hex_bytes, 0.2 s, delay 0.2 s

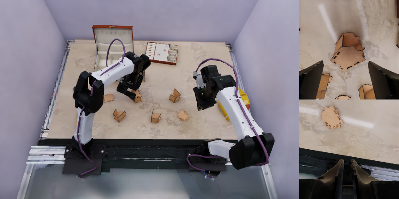R 259 802 383, -6 97 24, 97 0 23, 14. L -66 875 510, -22 97 6, 31 1 95, 82. Camera 960, 2 88 47, 100 -2 0

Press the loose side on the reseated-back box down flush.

800800800800800800D6A80080080080080080084A
